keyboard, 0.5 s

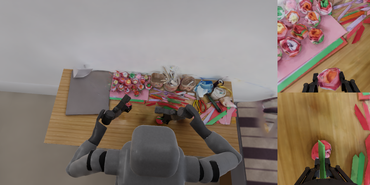R 180 1240 288, -41 91 9, 20 0 98, 10. L -63 1236 390, 45 71 55, 77 1 -64, 39. Camera 1328, 1 93 37, 100 -1 0

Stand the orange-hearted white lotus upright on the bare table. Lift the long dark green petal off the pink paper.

R> a60 f3 s25 q7 x1 L> d20 f4 s31 e9 x1
